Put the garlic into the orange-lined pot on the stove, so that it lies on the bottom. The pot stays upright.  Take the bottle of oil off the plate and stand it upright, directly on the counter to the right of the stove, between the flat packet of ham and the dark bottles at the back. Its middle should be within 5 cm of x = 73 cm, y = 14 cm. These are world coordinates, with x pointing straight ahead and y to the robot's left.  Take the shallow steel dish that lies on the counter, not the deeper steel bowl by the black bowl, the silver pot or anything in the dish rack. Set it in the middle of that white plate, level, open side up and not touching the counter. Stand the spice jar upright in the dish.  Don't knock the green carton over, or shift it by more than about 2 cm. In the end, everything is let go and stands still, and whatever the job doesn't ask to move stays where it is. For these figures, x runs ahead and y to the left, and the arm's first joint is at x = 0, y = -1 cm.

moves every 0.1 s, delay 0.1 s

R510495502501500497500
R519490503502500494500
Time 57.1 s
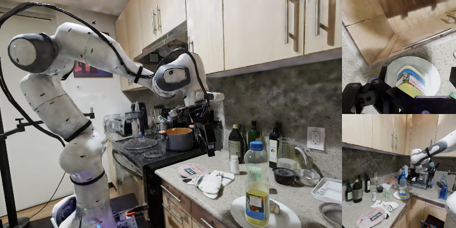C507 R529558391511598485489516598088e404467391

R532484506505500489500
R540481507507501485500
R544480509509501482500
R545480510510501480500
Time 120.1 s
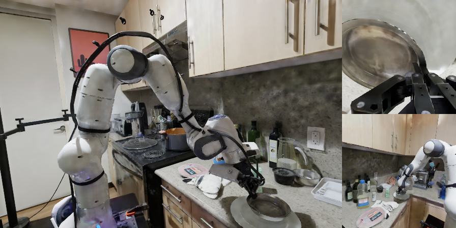C507 R576608409539592501457517589005e466477401

R488488497500501496495
R491488496500501496495
R494488496500501496495
R495488496500501496495
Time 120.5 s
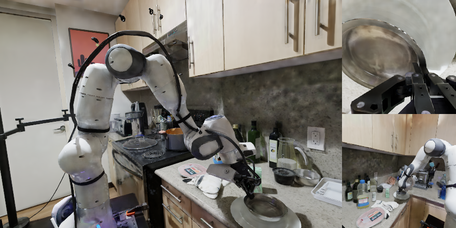C507 R574608409539592501457517589005e464476401

R496489496500501496495
R496489496500501496495
R495490497
R496493499
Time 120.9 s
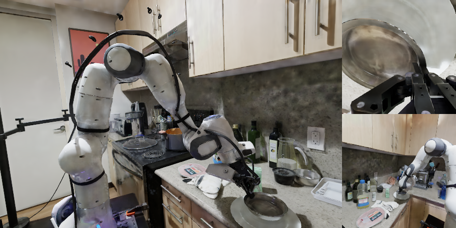C507 R573607408541591501458518589005e463475401

R497496500
hold
hold
R502501499
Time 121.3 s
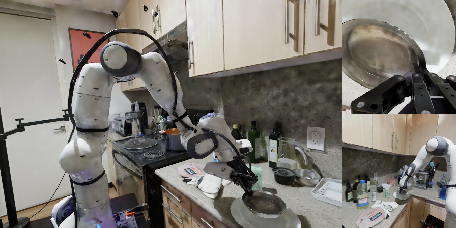C507 R572605408542591501458519589005e461474401

R503501499
R503501500
R503501500
R503501500
R503501500
R503501500
R503501500
R503509500
R502515501
R502519501
R503520501
R503518501
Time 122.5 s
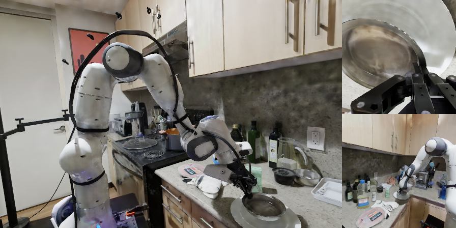C507 R572608408542591501458519589005e463475402

R504515502
R504513502
R504512502
R503511503
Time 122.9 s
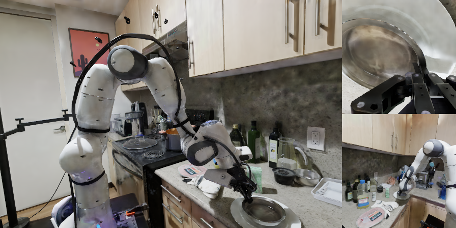C507 R572612408542591500458519589005e466477402

R503509503
R503506503
R503504503
R503502503
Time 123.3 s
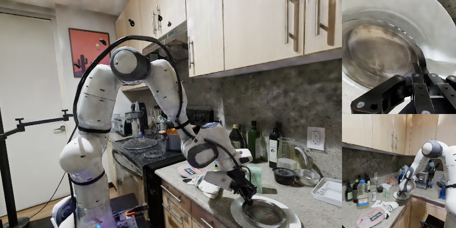C507 R572614407542591500458519589005e467478403

R503502503
R502502502
R502502501
hold
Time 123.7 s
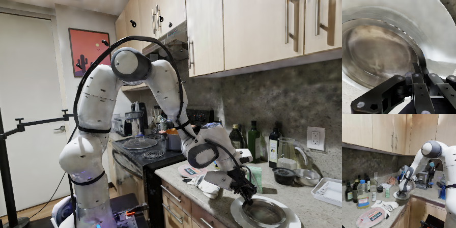C507 R572614408542591501458519589005e468478403

hold
hold
hold
hold
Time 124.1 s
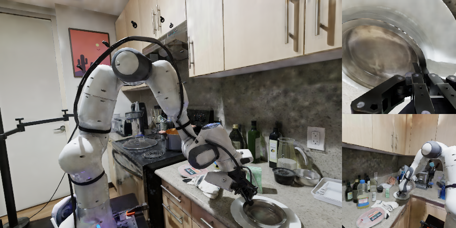C507 R573614408542591501458519589005e468479402

hold
R499500500500500500519
R499500500500500500519
R499500500500500500518
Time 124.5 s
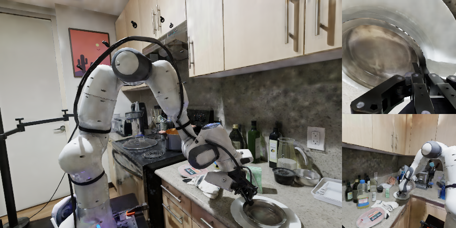C507 R573614408542591501458519589011e468479402

R499500500500500501508
hold
hold
hold
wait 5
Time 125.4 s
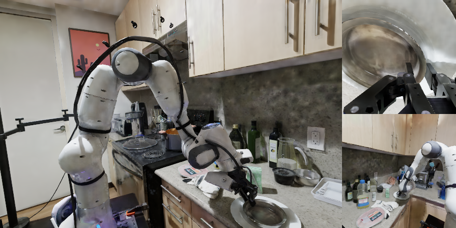C507 R573614408542591501458519589024e468479402

hold
hold
hold
hold
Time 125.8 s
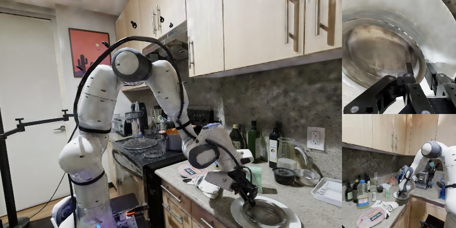C507 R573615408542591501458518589024e468478402

hold
R495490500
R490480500
R485465505500497500500
R480453510501495501500
R481446526501490502510
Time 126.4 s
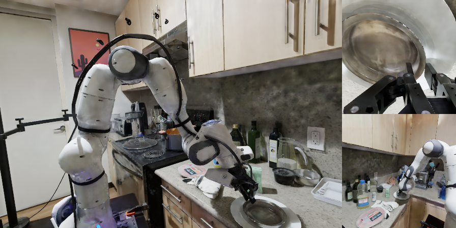C507 R572610409541591501458518589024e465476402

R484445539502486503510
R489453543502485503515
R495463543501485503508
R501472539501486502506
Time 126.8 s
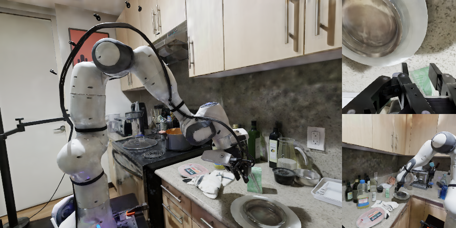C507 R569595421538592509446514583039e453471401

R506478538501486503509
R510481538501486503509
R512482539501485503507
R514483540502485503509
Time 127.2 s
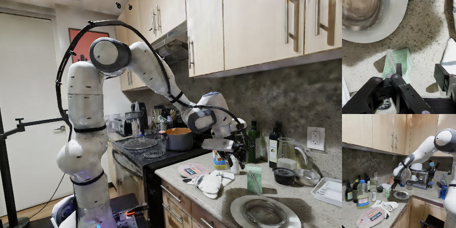C507 R570587434533593515434511574051e450469402

R516486542502485503509
R518490543502486503507
R520494545502486503508
R521497546502486503508
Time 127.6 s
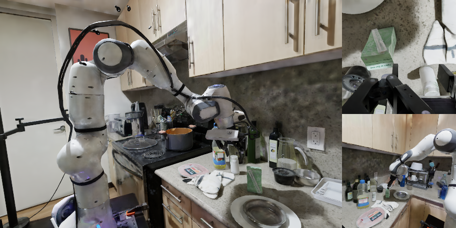C507 R572580446527594522423508563061e452470404

R522499546502486503506
R523504547502487503507
R523508547502488503507
R523511544502489503507
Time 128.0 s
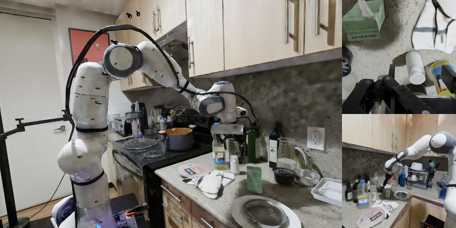C507 R575577460520594527414504551071e458473406

R520512533501492502500
R519517525501494501505
R517520519500495501505
R515521515500496501500
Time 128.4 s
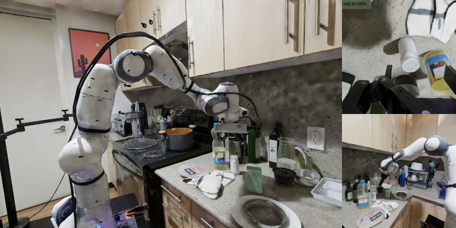C507 R578579471516594531410501543078e465477408

R513521513500497501500
R512519511
R511517509499498500500
R510516508
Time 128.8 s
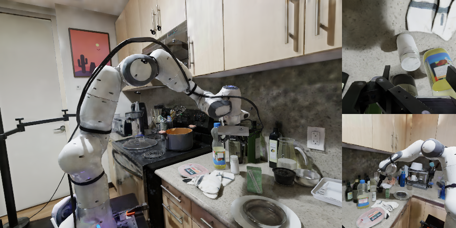C507 R580582475513594532408499540080e469480409

R509515507499498500500
R509515506
R509515505
R508513503
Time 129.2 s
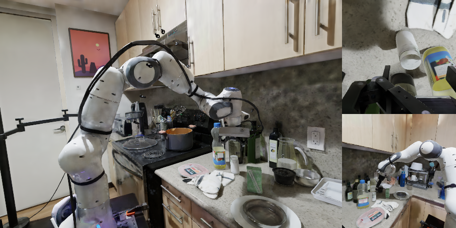C507 R581584477512594533408499538080e471482410

R507512501
R506510500
R506510499
R505510498
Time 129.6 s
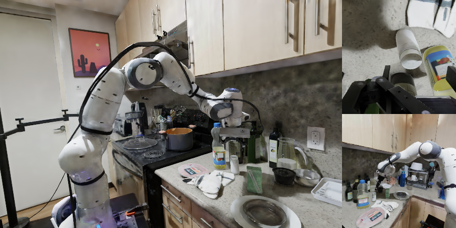C507 R581585478512593534407498538080e473482411

R505509498
R505507497
R505504497
R504501498
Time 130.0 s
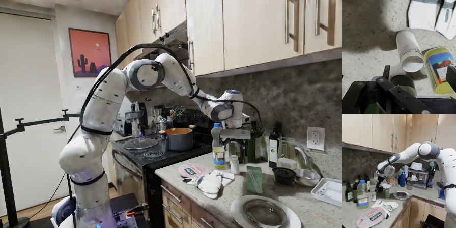C507 R582587478511594533407498537080e474483411

R502499499
hold
hold
hold
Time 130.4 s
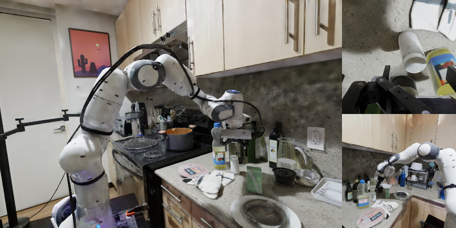C507 R583587478512594532407499537080e474484411

hold
hold
hold
R498500499
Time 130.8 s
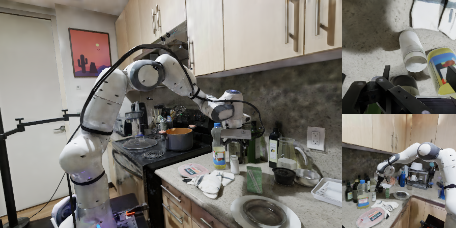C507 R583587478512594532407499538080e474484412

R500514504
R502526508
R503535511
R502531509
R503528509500499500492
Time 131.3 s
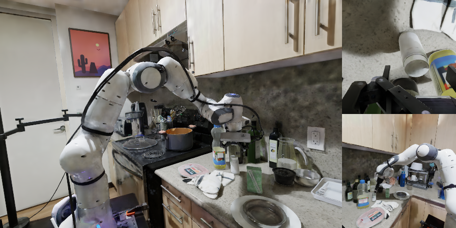C507 R583593480513594532407500538080e476486412

R505522507500499500492
R506518507500499500493
R506516507
R507513507
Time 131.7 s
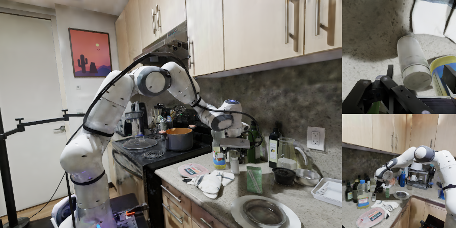C507 R583600482512594531407500537072e479489414

R507512506
R507511506
R507511506
R507511506
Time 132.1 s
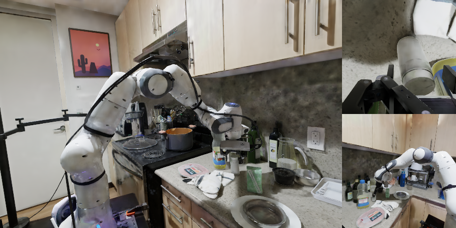C507 R583603483512594531407500537071e481491415

R506509505
R506506504
R505503503
R505502502
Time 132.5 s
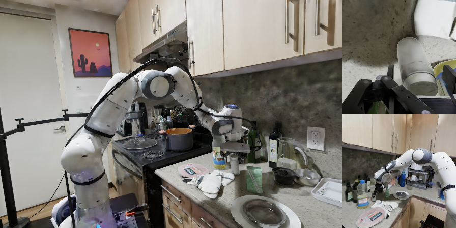C507 R584605484512594531407500537071e482492415

R505501502
R504501501
R504502501
R502502501
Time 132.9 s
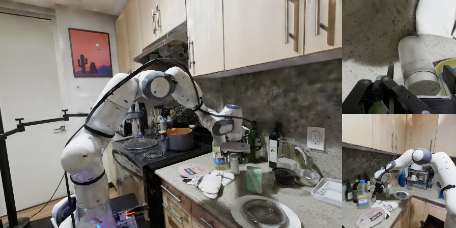C507 R585605484512594532407500537071e482493415

hold
hold
hold
hold
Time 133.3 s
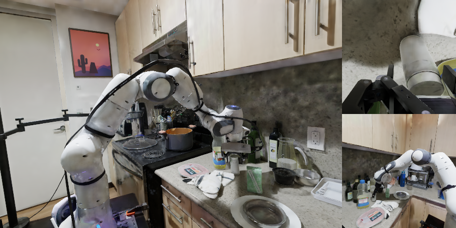C507 R585606485512594532407500537071e483493416

hold
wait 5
R499499499500500500460
R499499499500500500460
R499499499500500500460
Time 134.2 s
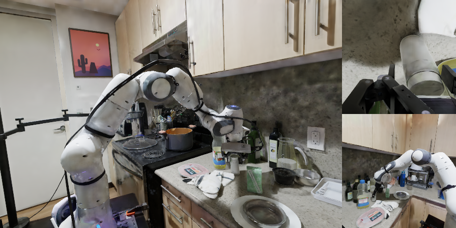C507 R585606485513594532407500537064e483493416

R499499499500500500460
R499499499500500500460
R499499499500500500460
R499499499500500500460
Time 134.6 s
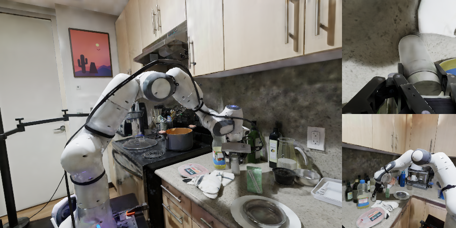C507 R585606485513594532407500537046e483493416

R499499499500500500460
hold
hold
hold
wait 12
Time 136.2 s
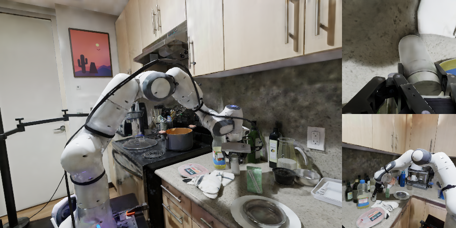C507 R585605485513594532407500537046e482493415

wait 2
R500489500
R500477500
R495462491500505500490
R491451481500509500490
R482448464500514500490
R474450450500517501490
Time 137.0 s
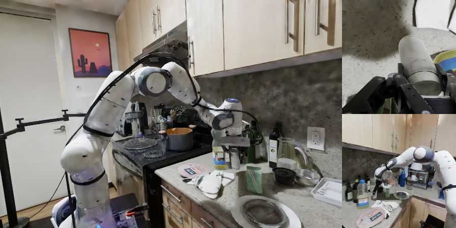C507 R585595482515594531409501541046e478488414

R470460446500518501490
R470469449501517501490
R471476455502516501490
R478484470502513500490
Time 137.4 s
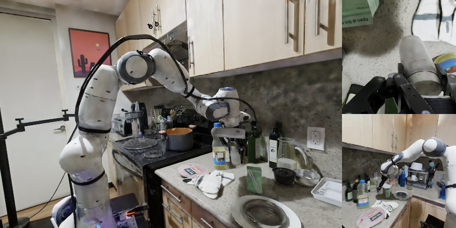C507 R579583466519595527417501556046e465477409

R483485471502513499490
R486485470502514499490
R489483465502516498490
R493485472503513497490
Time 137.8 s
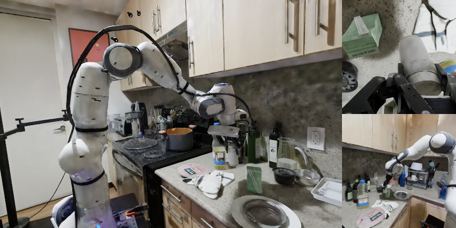C507 R573579454520595523425500566046e456472406

R497487469503514497490
R499490466503515497490
R502491461502516497490
R504492470502513497490
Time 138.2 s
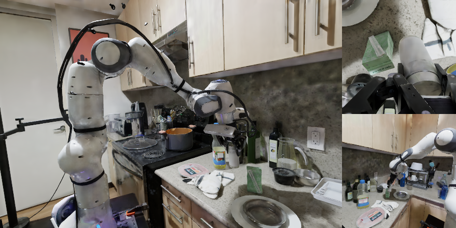C507 R570577443523595520435499576046e449469403

R507494469502513497490
R510497467501514496490
R513499462501515496490
R513499468501512496490
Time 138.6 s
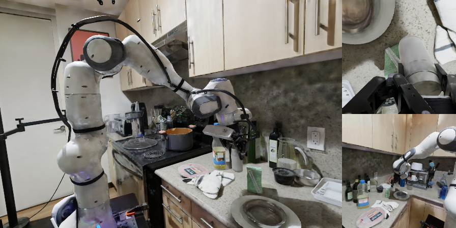C507 R570576431526595518447499585046e446468401

R514500466500512497490
R516501465500513497490
R517503461499514497490
R517502468499511496490
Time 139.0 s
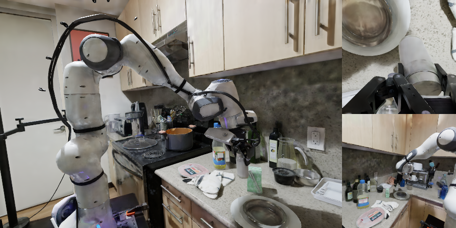C507 R571578419528595515459498591046e446468400

R518506467499510496490
R520510466499511497490
R521513463499511497490
R521513468499509497490
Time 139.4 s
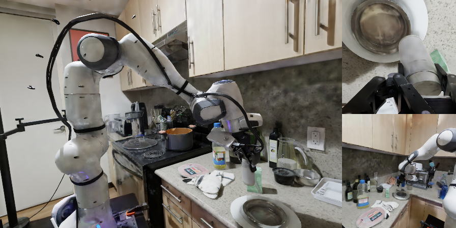C507 R572579408530595511470498595046e447468398

R521517475499508497490
R520518483499506497490
R520518488499505497490
R519517491499504497490
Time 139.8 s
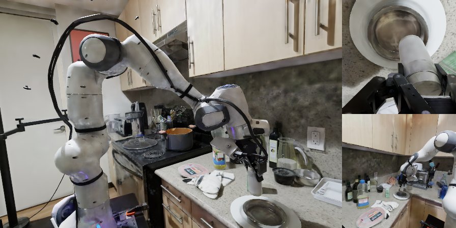C507 R574584399531595509478498598046e450469397

R518515492499503497490
R517512493499503497490
R517510494499502497490
R517508495499502497490
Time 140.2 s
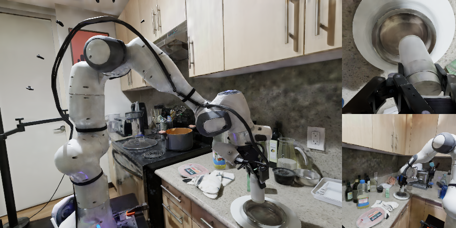C507 R575589397531595507481498598046e453470397

R517508495499502497490
R517508495499502497490
R517506496499502497490
R516504497499501497490
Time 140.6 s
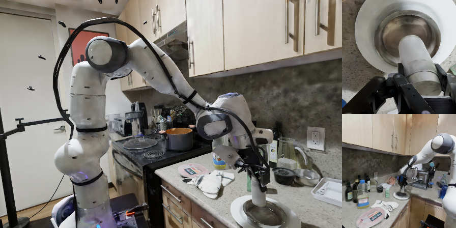C507 R575591395531595507483499599046e455471397

R516502499499500497490
R516501500499500497490
R516501500499500496490
R516501500499500496490
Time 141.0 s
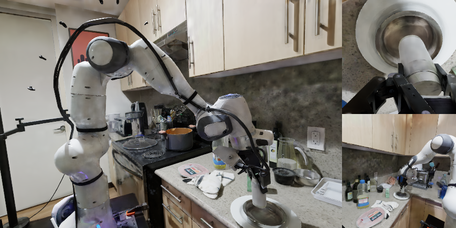C507 R575591395531595506484499599046e455471396

R514501501
R511501502
R508500502
R505499502
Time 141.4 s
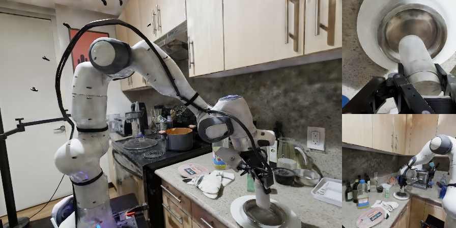C507 R578592394533594506484500599046e457472396

R502499502
hold
hold
hold
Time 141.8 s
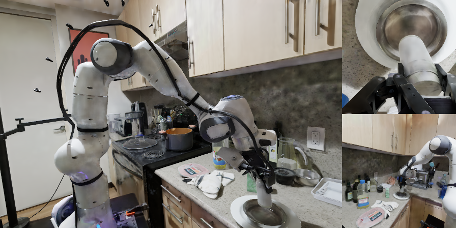C507 R579592395534594506484500599046e458473397

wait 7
R499509499
R500516499
R500522500
R501523500
R501521501
R501517501
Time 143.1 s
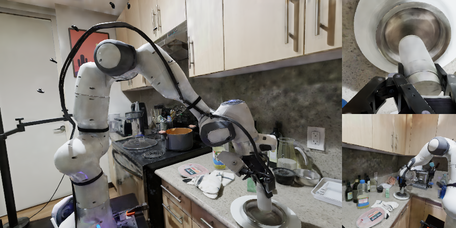C507 R579596395533594505484500599046e460474396

R501514501
R501512500
R501511500
R501511500
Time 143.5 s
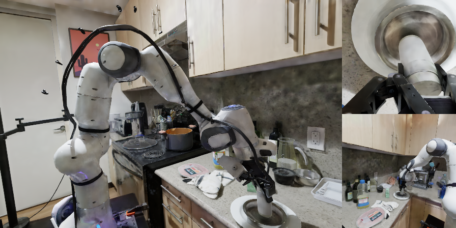C507 R579600395533594505485501599046e463475396

R501510501
R501507501
R501505501
R501503501
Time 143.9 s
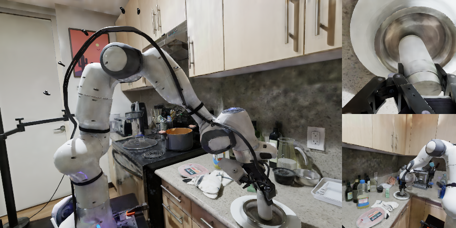C507 R579602394533594504485501599046e464476396

R501502501
R501502501
R501502501
R500502501
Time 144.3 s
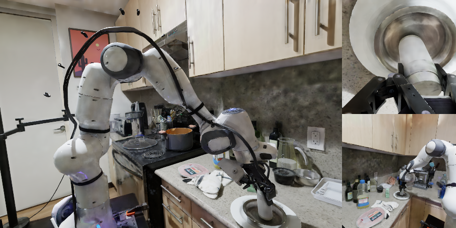C507 R580603394534594505485500599046e465476396

hold
hold
hold
hold
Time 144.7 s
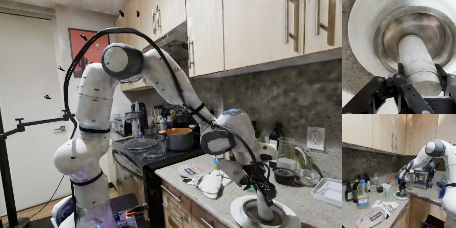C507 R580603395534594506484500599046e465476396

hold
R500499500500500501524
R500499500500500501524
R500499500500500501524
